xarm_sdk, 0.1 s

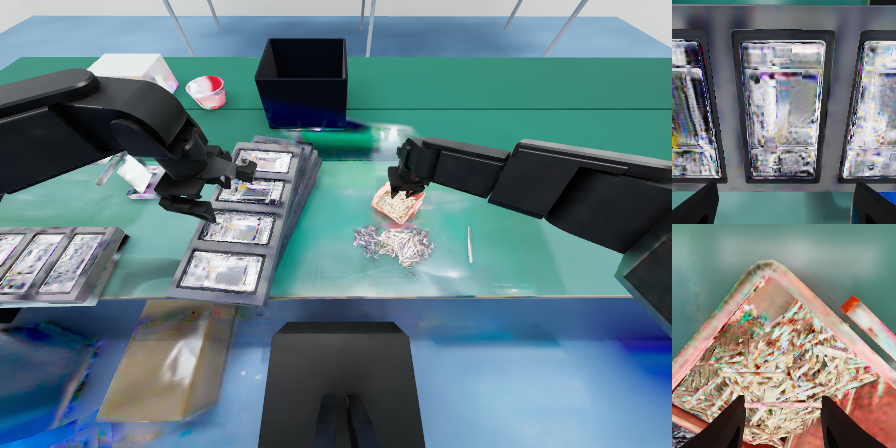R 609 -173 60, 0 0 -100, 4 -100 0, 42. L 454 249 244, 0 0 -100, -100 9 0, 76. Base. Camera 217 23 573, 49 0 -87, 0 -100 0
right.set_servo_cartesian([609.1, -172.9, 60.5, -179.8, -0.1, 2.5])
right.set_gripper_position(353)
left.set_servo_cartesian([454.1, 248.7, 244.3, 179.7, -0.2, -94.9])
left.set_gripper_position(649)
base.move(0.0, 0.0, 0.0)

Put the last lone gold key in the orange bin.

right.set_servo_cartesian([609.1, -172.9, 60.5, -179.8, -0.1, 2.4])
right.set_gripper_position(330)
left.set_servo_cartesian([453.9, 248.7, 244.1, 179.7, -0.2, -94.9])
left.set_gripper_position(648)
base.move(-0.1, 0.0, 0.0)
